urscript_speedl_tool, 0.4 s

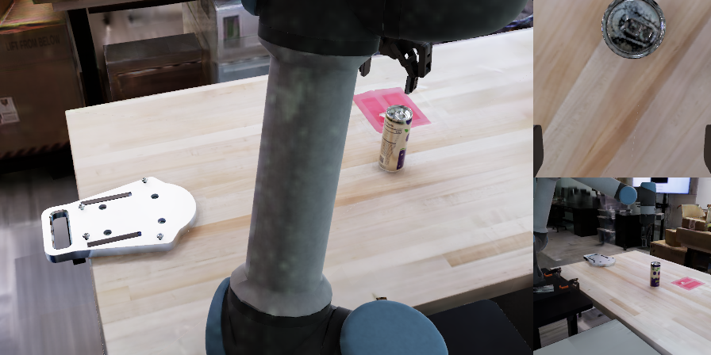R 220 656 1011, 0 100 0, 78 0 -63, 85. Camera 890, 0 66 75, 100 -1 0

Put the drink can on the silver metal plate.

speedl(in_tool([0.098, 0.022, 0.094, 0.02, -0.01, 0.07]), a=5)
rq_move(0)
